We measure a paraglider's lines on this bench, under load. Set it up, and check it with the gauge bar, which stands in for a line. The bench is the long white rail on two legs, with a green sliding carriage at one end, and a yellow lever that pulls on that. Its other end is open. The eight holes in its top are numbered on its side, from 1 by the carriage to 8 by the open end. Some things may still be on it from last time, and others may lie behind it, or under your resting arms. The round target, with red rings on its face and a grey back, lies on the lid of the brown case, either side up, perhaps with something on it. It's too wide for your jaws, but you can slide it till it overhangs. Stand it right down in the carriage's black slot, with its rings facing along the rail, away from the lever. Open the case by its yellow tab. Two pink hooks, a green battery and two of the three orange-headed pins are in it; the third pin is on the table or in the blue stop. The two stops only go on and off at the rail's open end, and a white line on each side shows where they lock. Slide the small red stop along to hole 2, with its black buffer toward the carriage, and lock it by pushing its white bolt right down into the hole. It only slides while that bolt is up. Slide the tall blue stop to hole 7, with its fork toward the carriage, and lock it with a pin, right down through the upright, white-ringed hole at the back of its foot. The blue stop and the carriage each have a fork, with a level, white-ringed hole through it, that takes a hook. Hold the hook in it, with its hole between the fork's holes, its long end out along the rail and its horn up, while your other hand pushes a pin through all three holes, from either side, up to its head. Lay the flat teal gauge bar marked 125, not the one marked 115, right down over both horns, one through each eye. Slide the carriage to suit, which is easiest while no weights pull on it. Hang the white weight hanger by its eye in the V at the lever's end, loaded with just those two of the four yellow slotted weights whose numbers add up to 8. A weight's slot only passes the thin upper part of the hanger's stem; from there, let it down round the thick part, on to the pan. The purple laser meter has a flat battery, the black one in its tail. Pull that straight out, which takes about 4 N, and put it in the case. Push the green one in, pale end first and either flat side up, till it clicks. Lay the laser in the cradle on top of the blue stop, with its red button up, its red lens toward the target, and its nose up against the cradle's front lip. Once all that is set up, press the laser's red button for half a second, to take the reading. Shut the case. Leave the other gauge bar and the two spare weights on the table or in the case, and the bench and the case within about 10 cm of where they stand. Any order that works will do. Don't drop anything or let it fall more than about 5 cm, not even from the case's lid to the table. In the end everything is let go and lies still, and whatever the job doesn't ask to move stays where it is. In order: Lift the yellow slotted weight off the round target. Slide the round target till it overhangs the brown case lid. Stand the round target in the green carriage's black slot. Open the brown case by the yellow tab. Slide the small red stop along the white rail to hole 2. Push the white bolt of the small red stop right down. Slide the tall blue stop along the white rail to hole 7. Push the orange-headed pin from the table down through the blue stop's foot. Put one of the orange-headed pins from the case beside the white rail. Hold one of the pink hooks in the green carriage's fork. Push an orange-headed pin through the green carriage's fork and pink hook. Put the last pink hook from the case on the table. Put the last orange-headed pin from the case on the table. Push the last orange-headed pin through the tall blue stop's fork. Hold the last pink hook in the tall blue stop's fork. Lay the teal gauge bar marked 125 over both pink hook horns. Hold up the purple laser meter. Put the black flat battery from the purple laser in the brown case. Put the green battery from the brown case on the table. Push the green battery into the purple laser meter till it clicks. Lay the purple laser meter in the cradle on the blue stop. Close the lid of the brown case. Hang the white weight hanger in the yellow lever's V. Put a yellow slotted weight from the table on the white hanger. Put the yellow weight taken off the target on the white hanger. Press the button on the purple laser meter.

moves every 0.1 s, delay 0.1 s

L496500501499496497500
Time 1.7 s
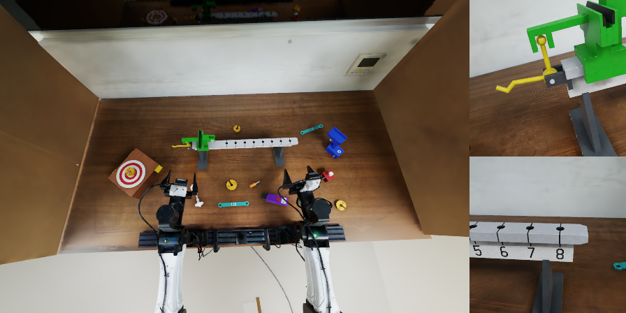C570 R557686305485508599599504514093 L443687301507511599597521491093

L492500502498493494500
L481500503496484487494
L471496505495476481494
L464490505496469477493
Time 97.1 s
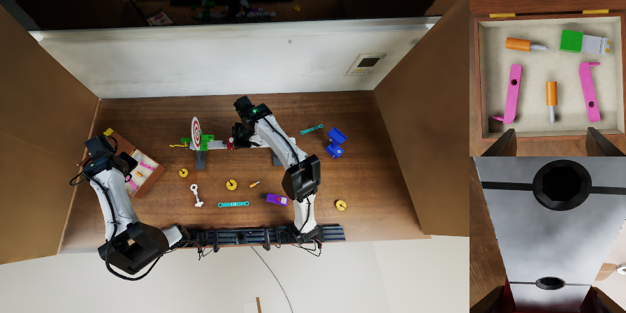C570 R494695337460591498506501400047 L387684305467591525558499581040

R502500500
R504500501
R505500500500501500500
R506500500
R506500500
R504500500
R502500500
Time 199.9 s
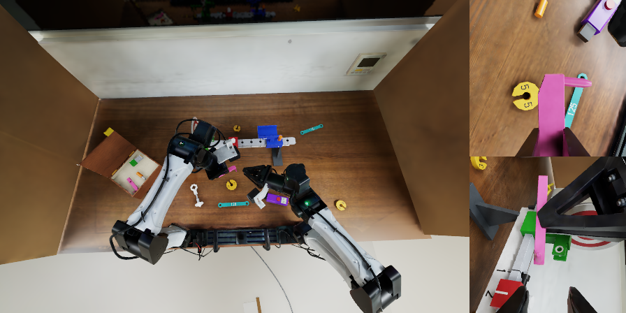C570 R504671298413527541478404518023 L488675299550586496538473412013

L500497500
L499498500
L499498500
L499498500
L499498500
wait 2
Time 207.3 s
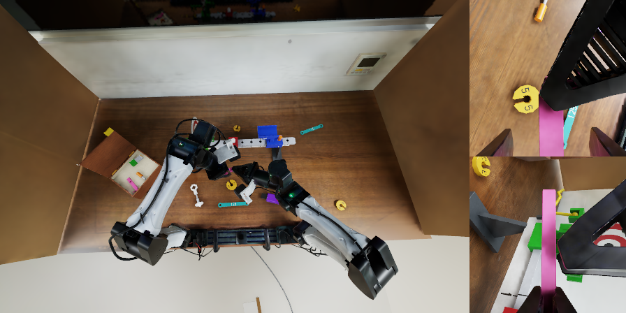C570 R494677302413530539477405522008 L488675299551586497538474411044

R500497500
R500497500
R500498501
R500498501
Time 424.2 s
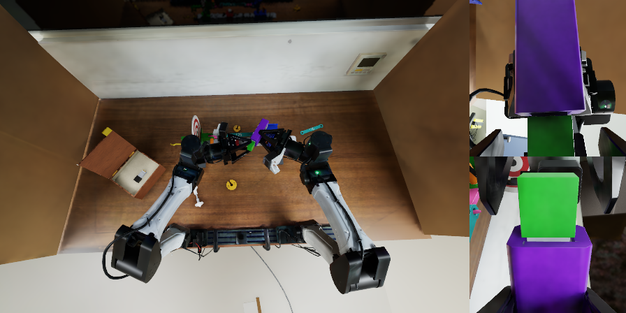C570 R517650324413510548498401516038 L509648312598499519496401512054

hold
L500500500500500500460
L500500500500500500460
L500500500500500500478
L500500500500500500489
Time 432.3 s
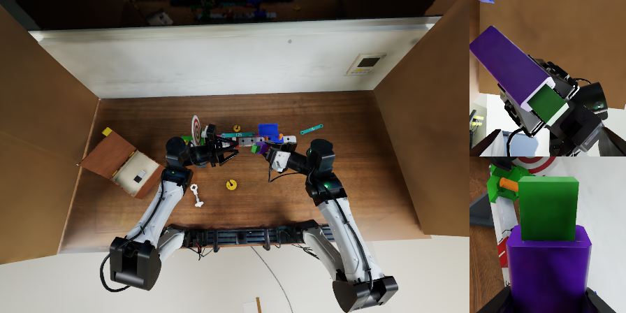C570 R522659314425536556532446578038 L498648311598499519497401512054

R509502498471524512490
R510504498472525512490
R511506499472525512490
R511509499473526511490
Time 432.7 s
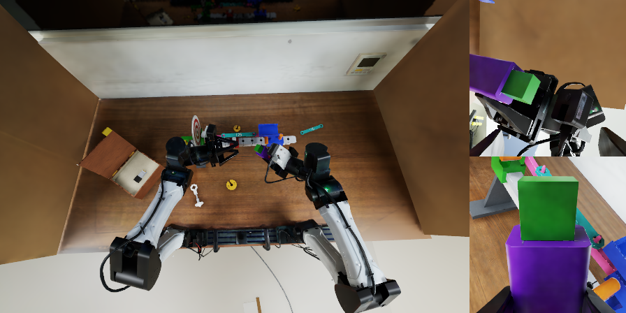C570 R525667311435551556555480581038 L498648311598499519497401512054

R510512499473526511490
R511515498473528510490
R512519498473529509490
R514523496474531507490
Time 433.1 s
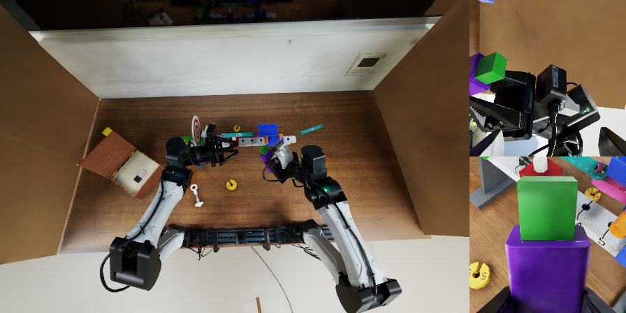C570 R528675308445564554575510565038 L498648311598499519497401512054

R517526493475533505490
R519529490476535503490
R520531489476537502490
R520530490478538501490
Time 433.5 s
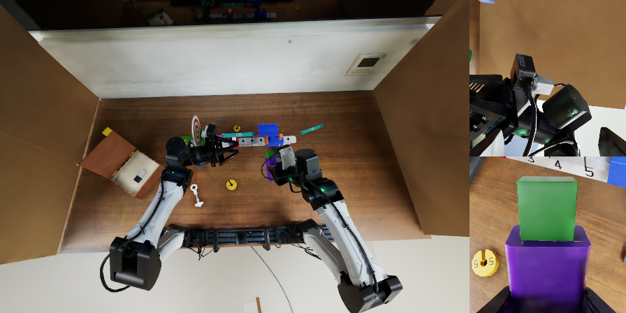C570 R532684304457576550589526537038 L498648311598499519497401512054

R521529491478539501490
R520531490478539500490
R519530490479539499490
R516529491480539498490
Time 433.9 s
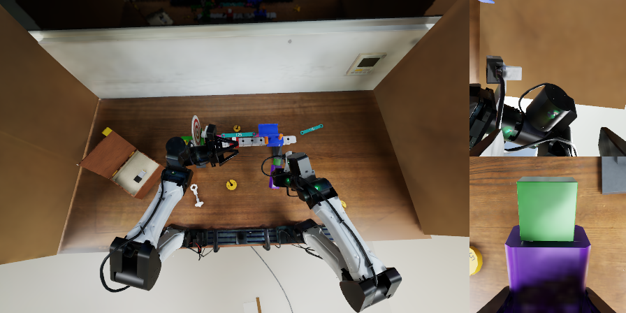C570 R538695299476589538595530490038 L498648311598499519497401512054

R514529493480539498490
R508529497480539498490
R502528500480539498490
R492530505481538499490
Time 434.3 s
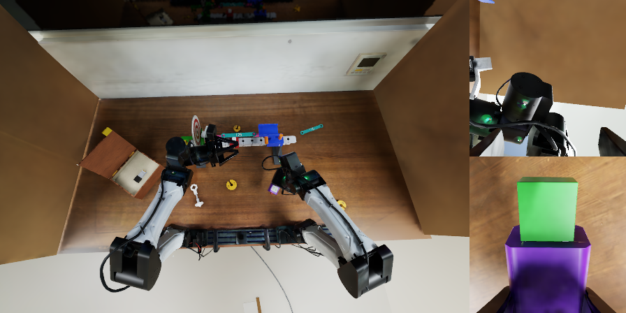C570 R541705296488597522586521453038 L498648311598499519497401512054

R484529512483538499490
R481529515486534499490
R480529515489530499490
R485522511495520500490
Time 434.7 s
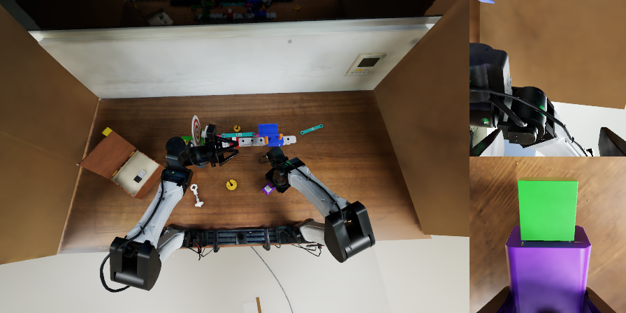C570 R538719296497600501563503423038 L498648311598499519497401512054

R489515509499512500490
R493505508502506500490
R495502505
R496500503
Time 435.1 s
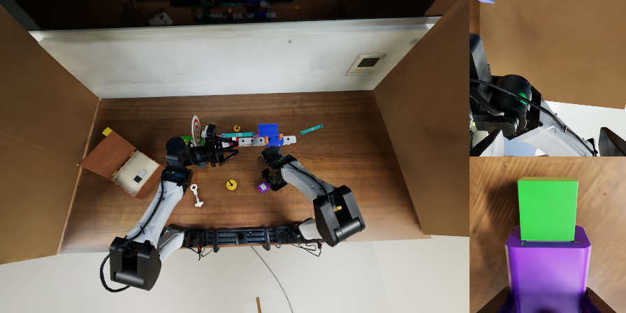C570 R536724298496600498551500414038 L498648311598499519497401512054

R497500503
R497500503
R497500503
R498500503
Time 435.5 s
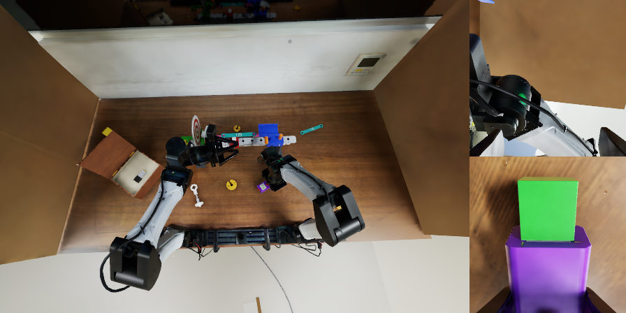C570 R535724298496600498551500414038 L498648311598499519497401512054

R499499503
R499498504
R500498504
R500498504
R500498503
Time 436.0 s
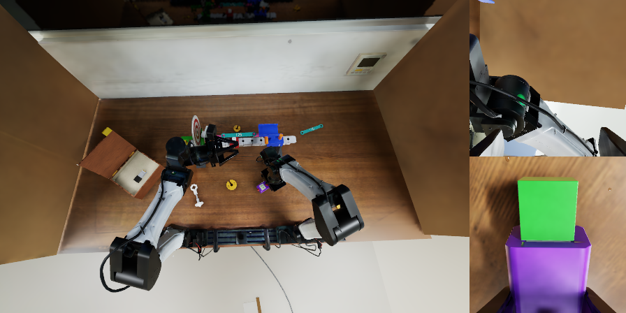C570 R535724298496600498551500414038 L498648311598499519497401512054

R500499502
hold
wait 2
R500503501
R501506501499500501490
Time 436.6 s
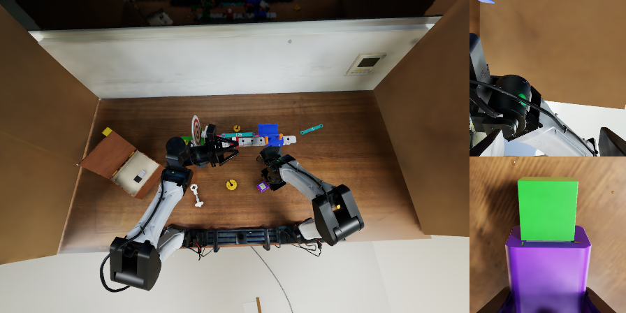C570 R535724299497600499551501414038 L498648311598499519497401512054

R502508500
R502509499
R503510498498501502490
R503511496497501502490
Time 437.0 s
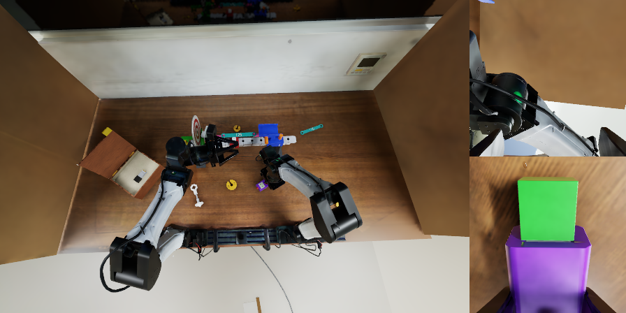C570 R534726301496600501551503414038 L498648311598499519497401512054

R504509493497500501490
R505508491496500501490
R500500500500500500490
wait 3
R501500500500501500532
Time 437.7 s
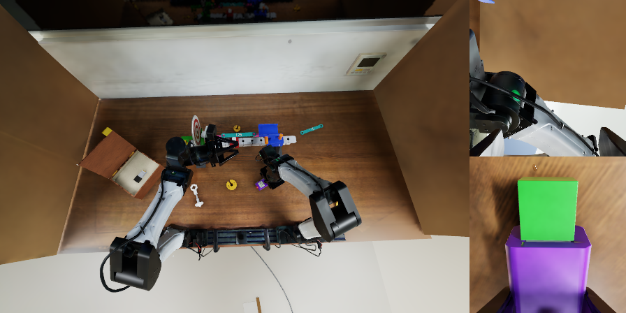C570 R534726302496600501551503414038 L498648311598499519497401512054

R501500500500501500532
R501500500500501500519
hold
hold
